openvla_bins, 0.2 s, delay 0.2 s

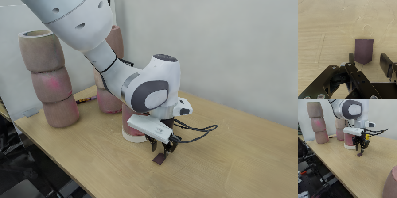R 40 185 686, -2 86 50, -81 -31 50, 46. Camera 556, 0 -85 -52

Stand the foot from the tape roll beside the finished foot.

128 109 117 128 128 128 142
